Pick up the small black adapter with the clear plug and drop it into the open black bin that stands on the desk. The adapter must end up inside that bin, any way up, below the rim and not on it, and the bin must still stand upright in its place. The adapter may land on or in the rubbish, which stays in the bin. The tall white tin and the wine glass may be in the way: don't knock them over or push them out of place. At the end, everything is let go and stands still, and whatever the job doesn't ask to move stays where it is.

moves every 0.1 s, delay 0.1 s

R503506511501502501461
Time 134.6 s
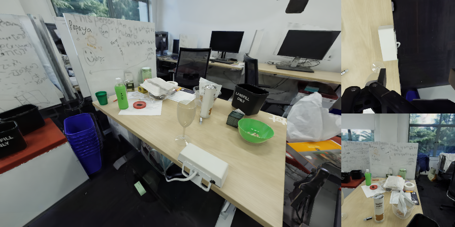C532 R536498307495600500430497428089e645429248

R506512521502504501461
R510519534503507502464
R513524542504508502474
R514526546505509503483
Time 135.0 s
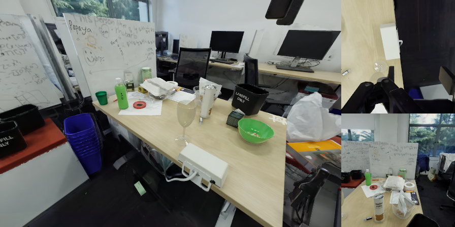C532 R538501313494600501427496432057e644429248

R511520534504506502493
R510520533504506502500
R510520535505506502500
R512523540505507503500
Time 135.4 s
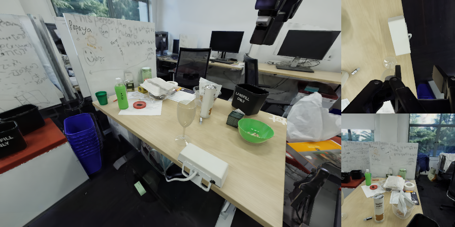C532 R540508323492600505423497437050e643429249

R510519532504506502500
R510521533504507502500
R510522535505507502500
R511525540505508502500
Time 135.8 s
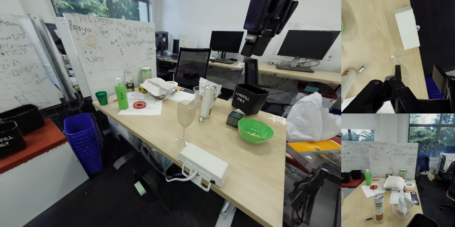C532 R543514333490599508419496442050e641428251

R509520531504507502500
R509522532504507502500
R508523534504508502500
R509526538505509502500
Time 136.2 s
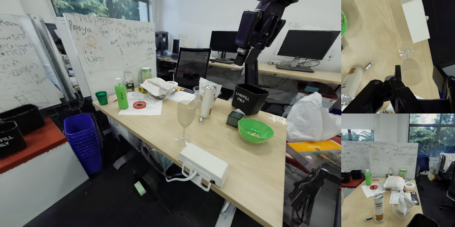C532 R545520341488599511416496446050e639428254

R508521530504507501500
R508524531504507501500
R507525533504508502500
R508528538505509502500
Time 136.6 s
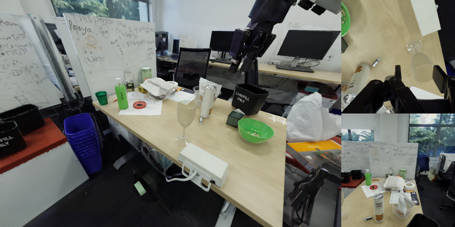C532 R547527351487598516412496452050e635427259

R507523530504507502500
R507525530504507502500
R506526532504508502500
R507530536505509502500
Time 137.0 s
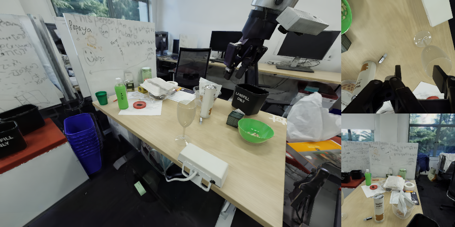C532 R549535359486597520409496458050e631428265

R506524529504507501500
R505527529504507502500
R504528531504507502500
R505531535505509503500
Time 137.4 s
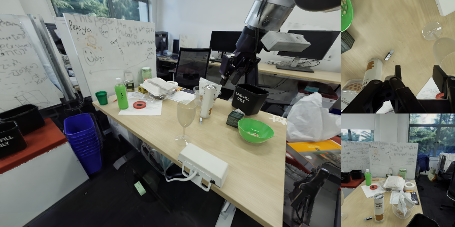C532 R550542367486596523407495463050e627428271

R504525528503507502500
R503527529503507502500
R502528531504507502500
R501531536505509503500
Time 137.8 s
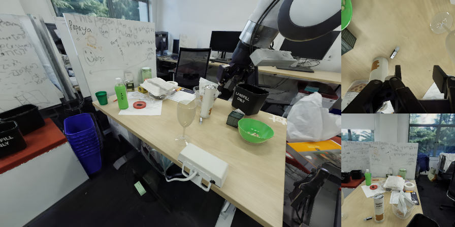C532 R552551375486595527405494470050e623431279

R500525530504507502500
R499529530503507502500
R498531532503507502500
R498534535504508503500
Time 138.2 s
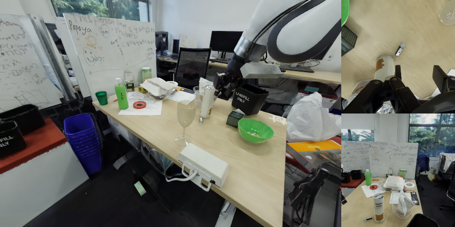C532 R552560382486594531403493476050e619434288

R498527529504507502500
R496530528504507502500
R494532528504507503500
R493536531504508503500
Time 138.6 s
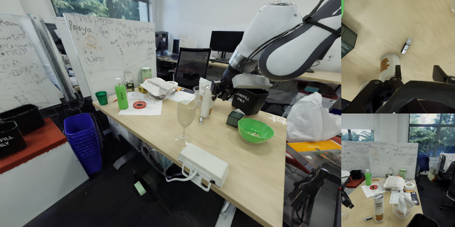C532 R553569389486593535402492483050e613439296

R494529526503506502500
R494532527503505501500
R493534528503503501500
R493537529503503501500
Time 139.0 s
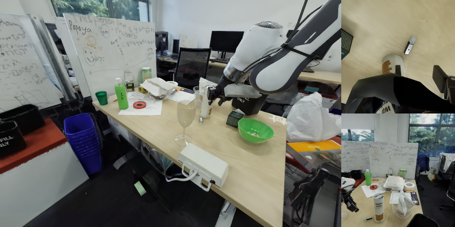C532 R552578394487592537401491488050e607444302

R494530525502502501500
R494529523
R493525521
R494522520
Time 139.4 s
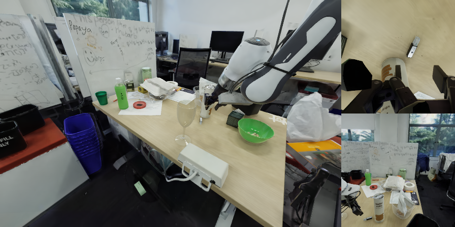C532 R551588400487592538401491489050e602452309

R495520519
R497514516
R497512514
R498510513
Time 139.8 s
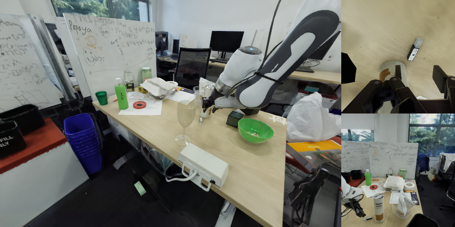C532 R550593403487592538401491489050e599457312

R498509511
R498509511
R498509510
R497509510
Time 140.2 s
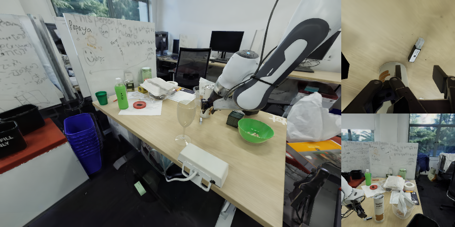C532 R550596404487592538401491489050e599459314

R497507509
R498504508
R498502507
R499500506
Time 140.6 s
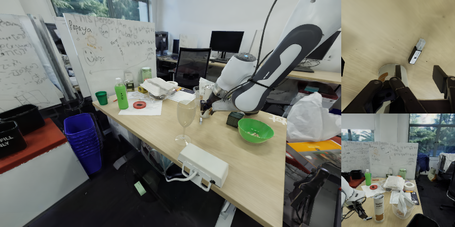C532 R549598405487592538401491489050e598461315

R499499506
R500499505
R500500504
R500500503
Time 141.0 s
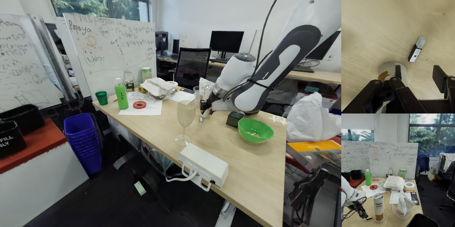C532 R549598407487591539401490489050e598462315

R499501501
hold
hold
hold
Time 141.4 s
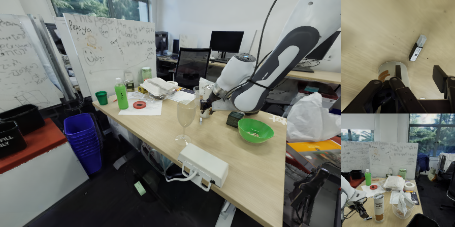C532 R549598407487591539401490490050e598462316

hold
hold
hold
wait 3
R496512501500500500488
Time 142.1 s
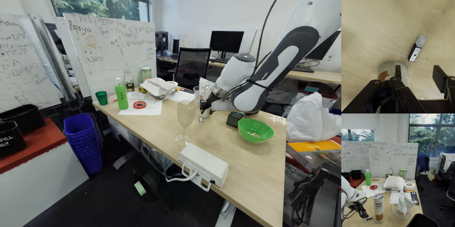C532 R549598407487591539401490490050e597463316

R492522501500500500488
R491525502501500500490
R491528505
R492525507
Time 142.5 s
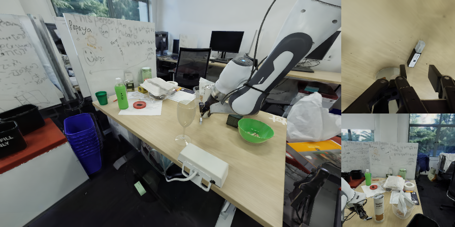C532 R547604406486591538401489490038e596466317

R494522510
R496517511
R497514510
R498510508
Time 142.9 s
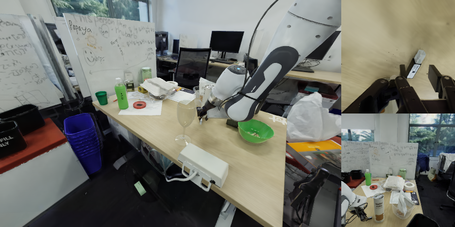C532 R546610408486591538401489490038e593471319

R498509508
R499508507
R499508508
R499508507
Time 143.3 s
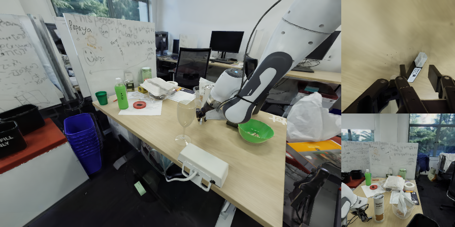C532 R545612409486591539401489490038e592474321

R500506506
R500504505
R501502504
R501500504
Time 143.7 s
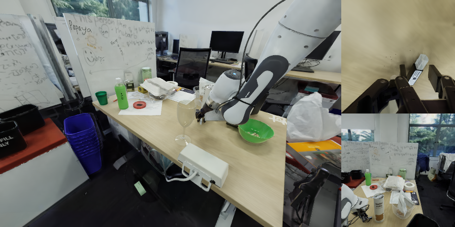C532 R545614410486591539401489490038e592476321

R502500503
R502500503
R502500502
hold
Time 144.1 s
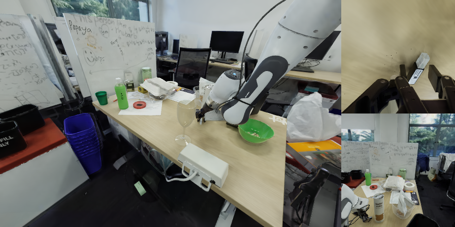C532 R545614410486591539401489490038e592476321

hold
hold
hold
hold
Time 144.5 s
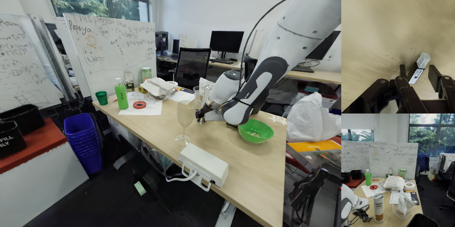C532 R545614410487591540401490490038e591476321

hold
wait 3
R500500500499500500462
R500501500499500500462
R500501500499500500465
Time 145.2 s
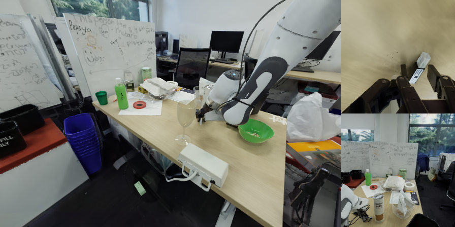C532 R545614410487591540401490490026e591476321

R500501500499500500475
R500501499499500500484
R500501499499500500488
R500501499499500500488
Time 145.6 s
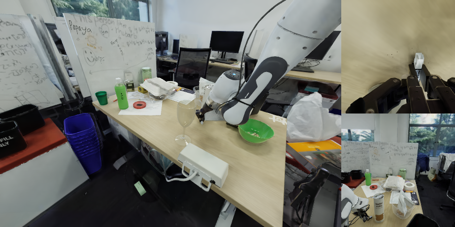C532 R545614411487591540401490490013e591476321

R500501499500500500488
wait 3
R503490493
R505479487
R510459476
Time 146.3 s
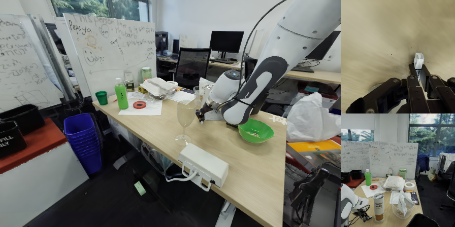C532 R545614410486591540401489491012e592474320

R515440467
R520426459
R520438464
R523437460
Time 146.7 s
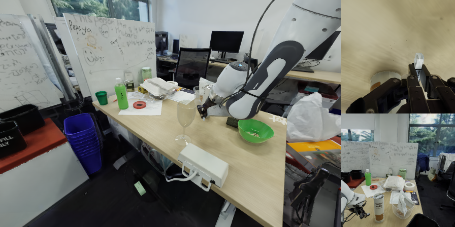C532 R546600405485590541401488490012e594464314

R531438465
R538433469
R550433485
R559436498
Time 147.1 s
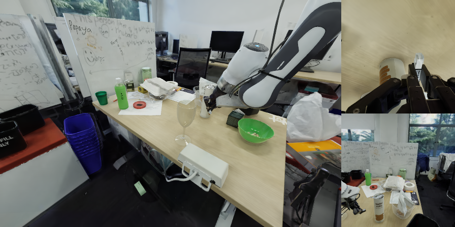C532 R551586400486590540401488491012e601452307

R559447508
R555457512499498499490
R547465512
R530477505
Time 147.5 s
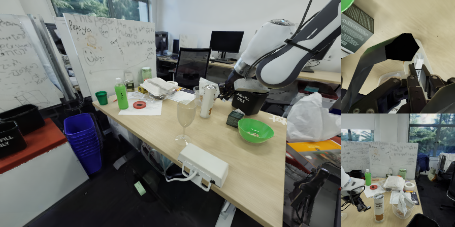C532 R569571406487591540401490492012e616442303

R527478505496499499490
R527478507494499498490
R532474513493499498490
R525476512495498498490
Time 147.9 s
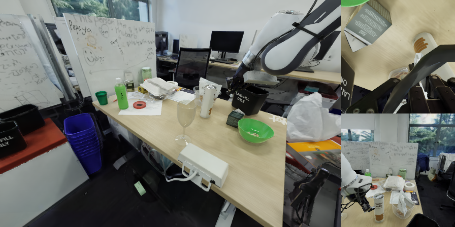C532 R578566409489593536401491492012e623440303

R527477515495498498490
R528479516494498498490
R531478520493498499490
R524482516495499499490
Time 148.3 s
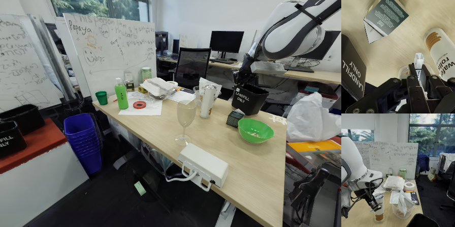C532 R587561415491595530401493492012e627439303

R525483519495499499490
R526487520494499499490
R530487525493498499490
R523491522495498500490
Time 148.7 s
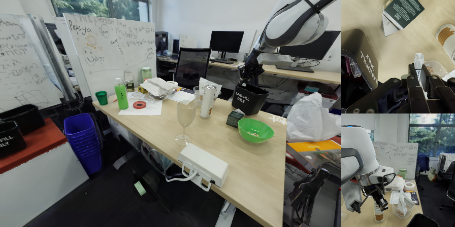C532 R595557419494596526400495492012e629439304

R524494526495498500490
R525498528494499500490
R529498532493499500490
R522499527495499501490
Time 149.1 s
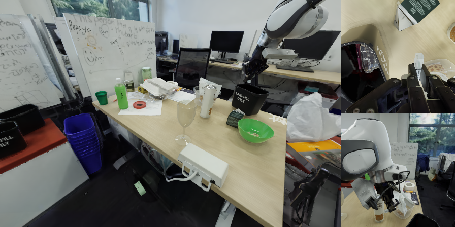C532 R604554426496598519400497492012e631442308

R524501530495499500490
R525503531494498500490
R529503535493498499490
R522502530495498500490
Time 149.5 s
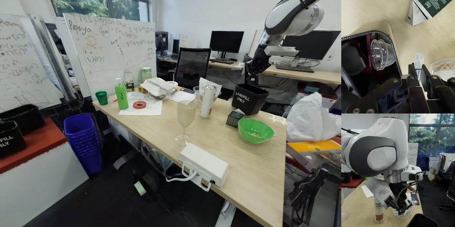C532 R613555433497599513400498492012e633447314

R524505532495499500490
R525508533494499500490
R529509536493498499490
R522507531495498500490
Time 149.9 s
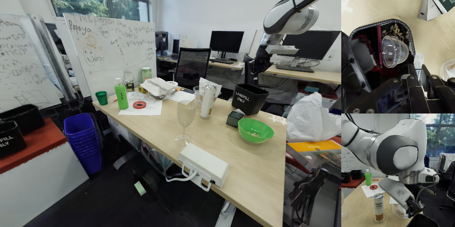C532 R621556440499600506400499492012e635454322

R520517531496498499490
R519525529496498499490
R519532529495498499490
R515526524497498499490
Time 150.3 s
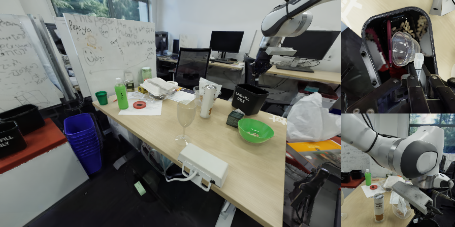C532 R627562447500600501400500492012e636464329

R511527521
R507524516
R504522512
R504519510
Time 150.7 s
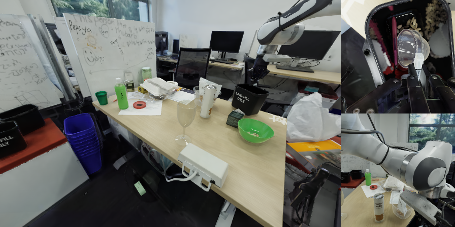C532 R630570450499600499400499492012e637472334

R503513509
R503510508
R503509508
R503508508
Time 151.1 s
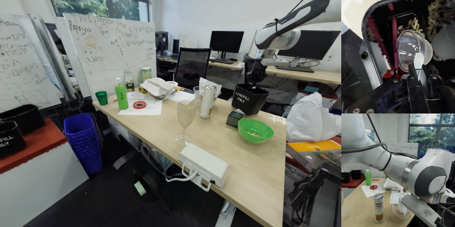C532 R630575450499600498400499492012e637476336

R503509509502498499490
R503509509503498499490
R502510509503498499490
R502508508503499499490
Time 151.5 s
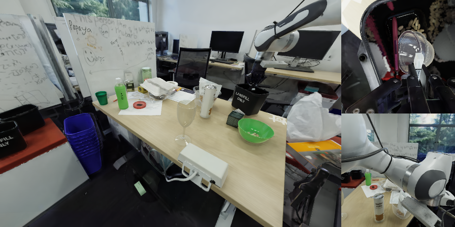C532 R630577451499600497400499492012e637477337

R502505508503499499490
R502502508503499499490
R502500507503499499490
R502499507502499499490
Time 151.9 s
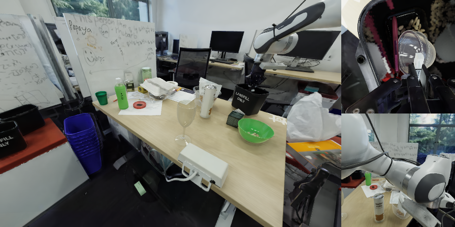C532 R630579451499600498400499492012e637478337

R502499507502499499490
R502500506
R500501504
R499501502
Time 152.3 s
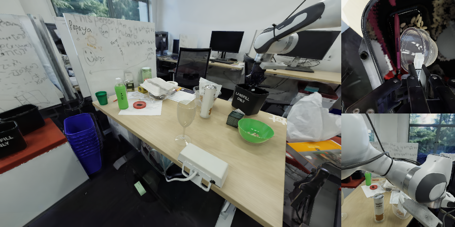C532 R631579452500600499400500491012e637478337

R498501501
hold
hold
hold
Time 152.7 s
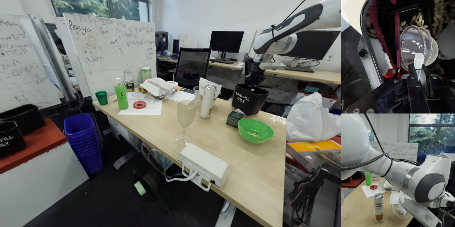C532 R631579453501600500400501491012e636479337

hold
hold
hold
R500500499500500500518
R500500499500500500518
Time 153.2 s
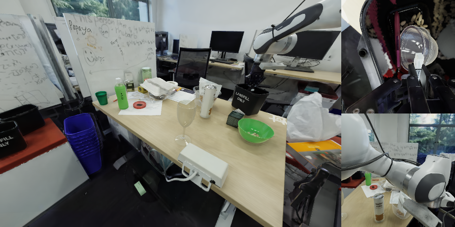C532 R631579453500600500400500491012e636479337

R500500499500500500518
R500500499500500500510
hold
hold
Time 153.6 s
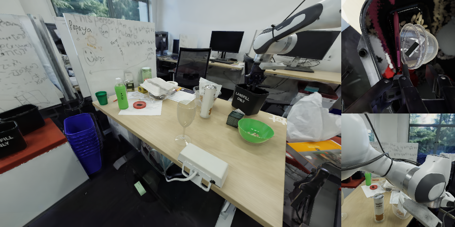C532 R631579453500600500400500491030e636479337

hold
hold
hold
hold
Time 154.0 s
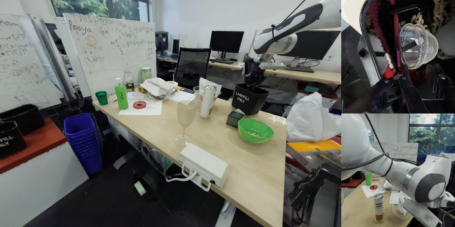C532 R631579453500600500400500491030e636479337

hold
R500487499500500500512
R500475499500500500512
R500455499500500500540
